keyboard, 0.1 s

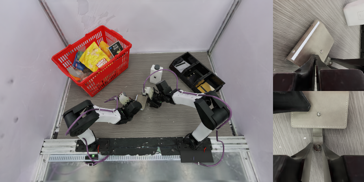R 70 925 433, -64 75 16, 25 1 97, 20. L -16 913 431, 17 55 82, 65 -68 33, 0. Camera 952, -3 86 50, 100 3 0

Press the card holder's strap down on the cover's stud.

R> a2 r5 x2
